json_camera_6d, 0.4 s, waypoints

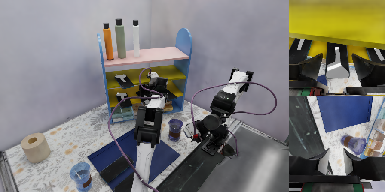R 221 198 835, -63 60 50, -47 -80 37, 39. L 19 -10 1065, -41 -23 88, 91 -22 36, 86. Camera 750, 0 -84 -54
{"right": {"position": [0.221, 0.198, 0.835], "rotation": [-0.620, 0.005, -0.785, -0.472, -0.801, 0.368], "gripper": 0.039}, "left": {"position": [0.019, -0.010, 1.065], "rotation": [-0.106, -0.948, -0.300, 0.907, -0.216, 0.361], "gripper": 0.086}}

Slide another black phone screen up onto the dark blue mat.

{"right": {"position": [0.221, 0.197, 0.834], "rotation": [-0.621, 0.002, -0.783, -0.467, -0.804, 0.368], "gripper": 0.039}, "left": {"position": [0.017, 0.002, 1.073], "rotation": [-0.108, -0.946, -0.307, 0.905, -0.221, 0.362], "gripper": 0.086}}
